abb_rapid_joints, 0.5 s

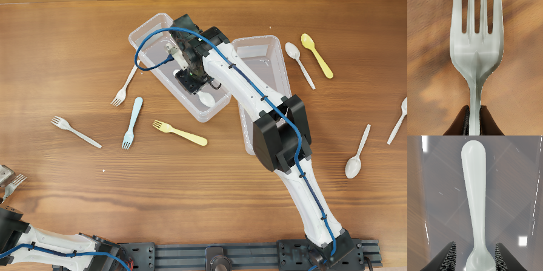R joints 34 146 134 -67 -1 -7, 448 47 51, 14 13 -98, 65 -76 0, 30. L joints 65 109 72 -55 0 99, 129 547 32, -3 -5 -100, -53 -85 5, 8. Camera 21 29 903, 31 0 -95, -2 -100 0
T_ROB_R: MoveAbsJ [33.9,145.8,134.3,-67.0,-1.1,-7.1], vmax, fine, tool0;
T_ROB_R: g_MoveTo 29.7;
T_ROB_L: MoveAbsJ [64.9,109.4,71.7,-54.7,0.0,98.6], vmax, fine, tool0;
T_ROB_L: g_MoveTo 7.7;

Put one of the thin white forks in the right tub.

T_ROB_R: MoveAbsJ [31.5,133.8,133.7,-74.6,-2.2,-9.9], vmax, fine, tool0;
T_ROB_R: g_MoveTo 30.4;
T_ROB_L: MoveAbsJ [54.2,93.2,66.5,-64.1,1.5,84.4], vmax, fine, tool0;
T_ROB_L: g_MoveTo 0.0;
